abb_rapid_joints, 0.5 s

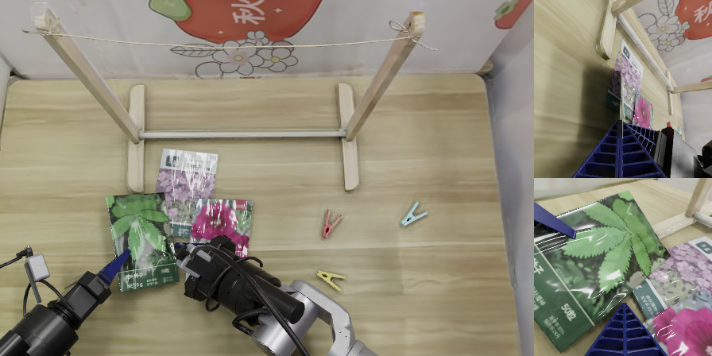R joints -8 -19 50 -92 -23 17 -105, 301 93 8, 50 73 -46, 82 -57 0, 0. L joints 13 60 -39 -108 46 -11 37, 291 183 59, 72 -53 -44, 8 -56 82, 2. Camera 215 -70 954, 21 -2 -98, -7 -100 0
T_ROB_R: MoveAbsJ [-7.6,-18.8,49.9,-91.9,-22.7,17.0,-104.8], vmax, fine, tool0;
T_ROB_R: g_MoveTo 0.0;
T_ROB_L: MoveAbsJ [13.0,59.8,-38.9,-108.2,45.8,-11.3,36.6], vmax, fine, tool0;
T_ROB_L: g_MoveTo 2.4;

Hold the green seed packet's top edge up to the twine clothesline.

T_ROB_R: MoveAbsJ [-7.0,-21.0,48.3,-97.6,-25.4,23.3,-102.0], vmax, fine, tool0;
T_ROB_L: MoveAbsJ [13.8,60.5,-39.8,-107.9,44.1,-16.8,36.5], vmax, fine, tool0;
T_ROB_L: g_MoveTo 0.0;
